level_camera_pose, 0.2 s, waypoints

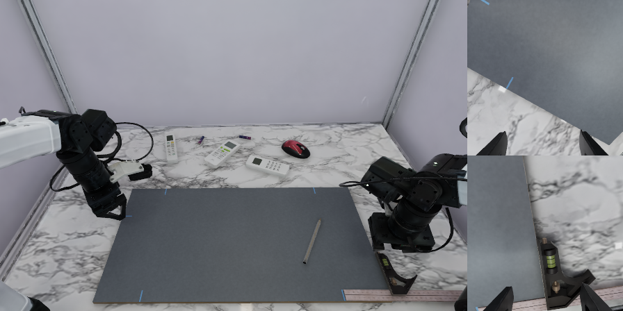R 332 578 362, 8 99 14, 99 -6 -12, 58. L -281 535 447, 14 99 9, 54 0 -84, 61. Camera 656, -1 65 76, 100 1 0
R583645341508599514599494488058 L430634362514599509554500416061

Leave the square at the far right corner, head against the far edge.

R584646337501600504600500496058 L430634362514599509554500416062
